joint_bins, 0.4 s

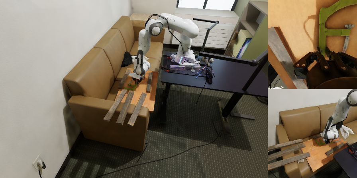R joints 18 71 4 -112 39 186 83, 442 125 62, 2 1 -100, 97 -23 2, 26. Camera 151 1418 1197, 18 -71 -68, -97 -25 0

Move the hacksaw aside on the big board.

135 108 125 110 121 124 119 27
